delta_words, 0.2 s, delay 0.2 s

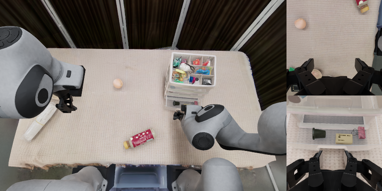R 216 816 210, 6 86 51, 100 -2 -8, 44. L -261 551 208, 0 100 1, -1 1 -100, 85. Camera 860, -1 93 36, 100 1 0

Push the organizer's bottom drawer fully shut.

R right 5 down 3 away 57 tipaway 5 cw 1 tipleft 1 close 1
